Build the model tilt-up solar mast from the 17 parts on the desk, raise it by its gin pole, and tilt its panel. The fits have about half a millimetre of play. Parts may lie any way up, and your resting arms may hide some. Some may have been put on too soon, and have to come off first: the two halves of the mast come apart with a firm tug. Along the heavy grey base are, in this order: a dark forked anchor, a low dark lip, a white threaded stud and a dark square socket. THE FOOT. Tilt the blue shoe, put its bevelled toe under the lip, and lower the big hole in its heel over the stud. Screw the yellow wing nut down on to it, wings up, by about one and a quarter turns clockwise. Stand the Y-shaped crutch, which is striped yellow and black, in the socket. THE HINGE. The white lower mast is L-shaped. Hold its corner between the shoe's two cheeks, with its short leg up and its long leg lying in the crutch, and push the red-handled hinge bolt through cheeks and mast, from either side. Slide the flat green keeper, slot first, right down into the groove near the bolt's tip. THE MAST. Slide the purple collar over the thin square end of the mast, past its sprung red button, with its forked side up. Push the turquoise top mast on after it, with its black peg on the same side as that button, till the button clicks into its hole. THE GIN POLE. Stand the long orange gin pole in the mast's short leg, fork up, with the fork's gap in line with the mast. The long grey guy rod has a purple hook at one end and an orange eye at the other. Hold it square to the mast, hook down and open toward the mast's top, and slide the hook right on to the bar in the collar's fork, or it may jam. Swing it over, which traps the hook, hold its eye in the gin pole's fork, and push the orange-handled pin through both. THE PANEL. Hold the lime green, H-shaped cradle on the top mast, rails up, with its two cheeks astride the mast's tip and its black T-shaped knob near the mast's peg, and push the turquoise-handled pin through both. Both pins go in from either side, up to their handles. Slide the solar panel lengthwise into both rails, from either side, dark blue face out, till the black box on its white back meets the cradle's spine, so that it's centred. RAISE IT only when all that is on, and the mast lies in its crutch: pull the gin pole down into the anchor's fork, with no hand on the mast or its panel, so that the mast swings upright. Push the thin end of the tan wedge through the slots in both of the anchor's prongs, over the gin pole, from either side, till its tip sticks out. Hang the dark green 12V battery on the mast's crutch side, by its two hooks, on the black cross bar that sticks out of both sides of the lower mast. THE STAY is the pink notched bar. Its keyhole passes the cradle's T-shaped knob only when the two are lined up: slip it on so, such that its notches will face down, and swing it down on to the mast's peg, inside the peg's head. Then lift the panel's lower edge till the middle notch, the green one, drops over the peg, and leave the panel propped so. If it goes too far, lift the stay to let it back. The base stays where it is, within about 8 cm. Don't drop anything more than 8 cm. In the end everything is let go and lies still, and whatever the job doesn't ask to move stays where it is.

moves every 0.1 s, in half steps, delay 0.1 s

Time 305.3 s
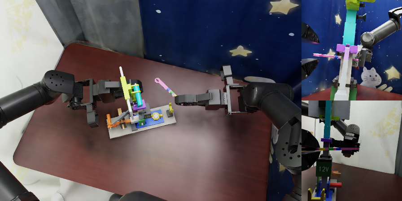C569 R524692323401511502511598515005e588631261 L492688335598487513514599492031e386650281

R560486506558474469496e522460477 L457482488477484471500
R552480500556470469496e520458475 L477492492484490482500
R530462496555464474496 L494496495493496490500
R515452487553456476496
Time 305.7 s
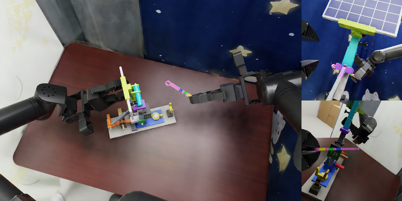C569 R536690323407536491525579556005e591623256 L484684334592472526534592481034e381652275

R496438472549450482496 Le496506495
R482426459546448485496 Le496506493
R464420454547448484496
R455422453549450482496
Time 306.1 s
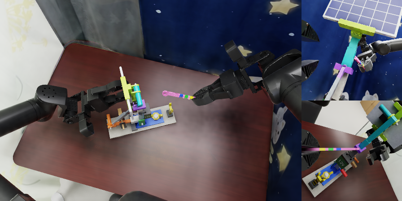C569 R535678316420555476508549587005e590610252 L484685333592471527535592481034e381653275

R442434465550456471496
R434444480552464464496
R421456494549468461496
R423466506545474460496
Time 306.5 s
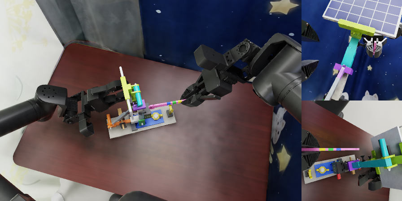C569 R524666311443580480488515598005e584594244 L484684333592471526535592481034e381653275

R440480507531482470496e445460489
R458486506519488480496e466482497
R478496504508496491496
R487498499
